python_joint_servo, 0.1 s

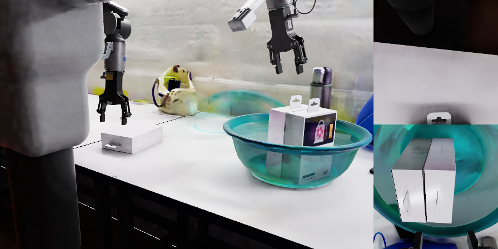R joints 135 61 -133 -100 -1 -37 78, 436 -344 263, 22 -16 -96, 36 93 -7, 54. L joints -106 38 122 -117 -5 -9 -66, 276 105 103, -11 -1 -99, -15 99 0, 69. Camera -368 -654 333, 77 59 -25, 61 -80 0
right.servo_j([2.364, 1.059, -2.319, -1.750, -0.014, -0.645, 1.366])
right.gripper.move(0.054)
left.servo_j([-1.843, 0.667, 2.130, -2.044, -0.082, -0.159, -1.157])
left.gripper.move(0.069)

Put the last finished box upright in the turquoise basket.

left.servo_j([-1.773, 0.639, 2.168, -2.019, -0.019, -0.136, -1.104])
left.gripper.move(0.070)
